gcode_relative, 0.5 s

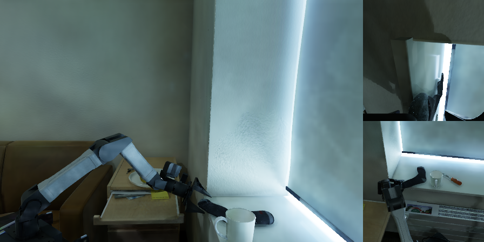R 529 -336 92, 51 -78 -36, 21 -29 93, 73. Camera -311 -813 568, 81 58 -14, 58 -81 1

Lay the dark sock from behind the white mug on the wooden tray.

G91 G1 X-3.6 Y-2.0 Z0.2 A-0.1 B-0.1 C-0.3 S32.4
